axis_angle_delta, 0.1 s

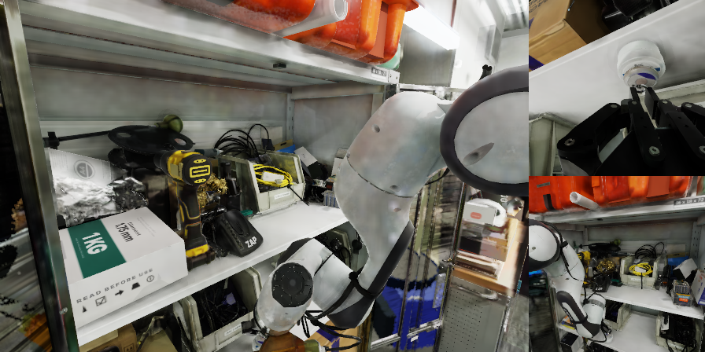R 671 170 66, 55 -16 -82, 27 96 -1, 15. Camera 167 442 603, 86 -46 -21, -47 -88 1

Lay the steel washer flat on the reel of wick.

position: 0.6 0.1 -1.0; rotation: 0.75 -0.09 -0.66 0.7; gripper: 2.6
